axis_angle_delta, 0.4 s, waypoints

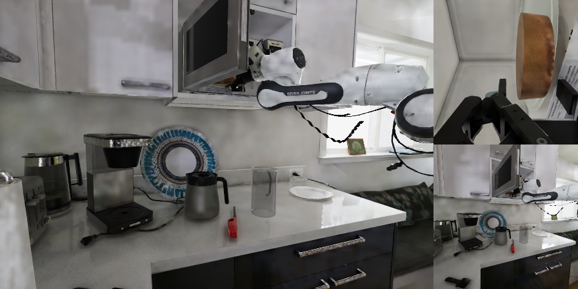R 825 319 593, 94 33 -3, -3 0 -100, 61. Camera -58 701 376, 93 -35 -8, -35 -94 1

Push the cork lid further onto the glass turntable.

position: -2.7 -3.2 -0.6; rotation: 0.25 -0.96 0.10 3.4; gripper: 6.0
